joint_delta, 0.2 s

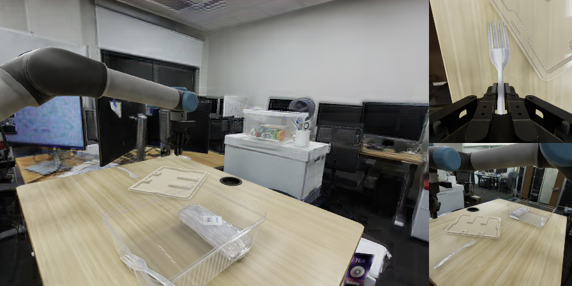R joints -181 -35 45 -100 -90 101, 838 121 67, 1 0 -100, -98 21 -1, 9. Camera 141 -596 340, 79 57 -22, 59 -80 5

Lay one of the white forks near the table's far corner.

R538536457510498482491
